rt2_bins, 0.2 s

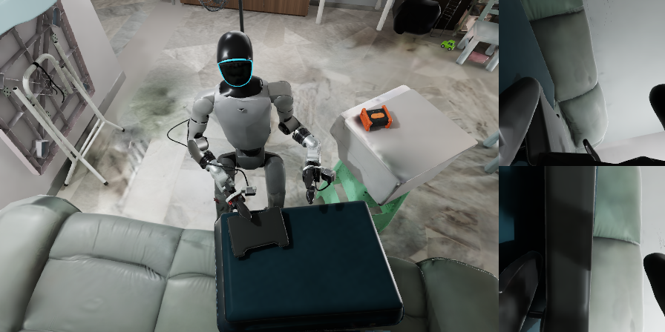R 361 16 796, 81 55 -20, 23 1 97, 78. L 302 233 873, 97 -21 8, -13 -24 96, 78. Camera 768 18 1760, -55 0 -83, 1 100 0

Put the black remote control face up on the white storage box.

0 132 131 128 128 128 128 0 128 128 128 128 128 128 0
